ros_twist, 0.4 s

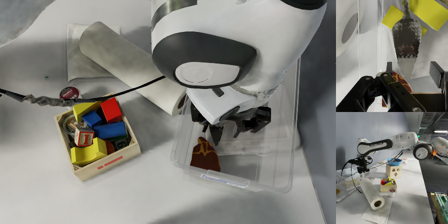R 782 1 50, -4 1 -100, 96 -26 -4, 58. Camera 659 -220 570, 4 46 -89, 100 -8 0

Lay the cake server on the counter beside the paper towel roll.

twist: {linear: {x: -0.001, y: 0.000, z: -0.021}, angular: {x: -0.01, y: 0.00, z: 0.00}}
gripper: {position: 0.058}
